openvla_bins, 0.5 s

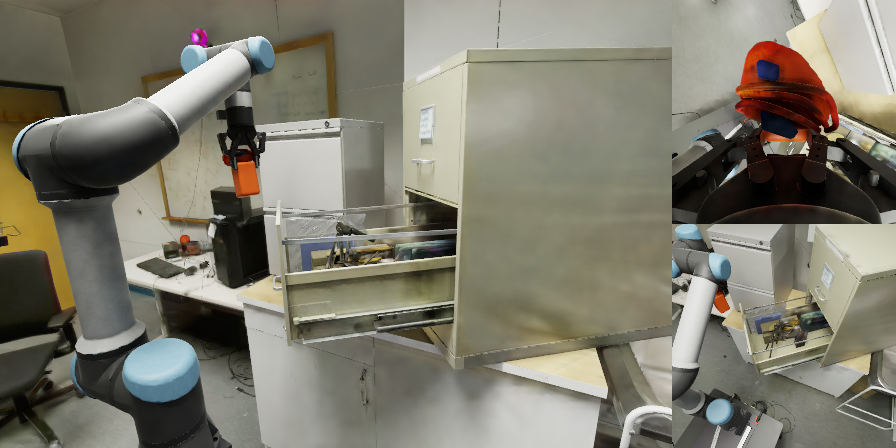R -266 -176 956, 5 97 24, 83 -17 53, 53. Camera 592, -5 -97 -24

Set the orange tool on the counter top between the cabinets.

138 206 159 128 128 128 43
